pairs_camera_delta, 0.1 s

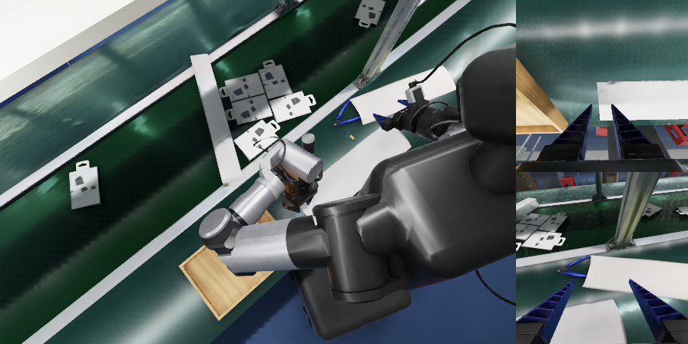R 435 -214 1020, -41 -48 78, 87 -47 17, 103. L 147 114 999, 16 49 86, 78 -59 19, 38. Camera 1004, 0 -30 -95

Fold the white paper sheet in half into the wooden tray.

L: position x=+1 y=+2 z=+2 grip=-38
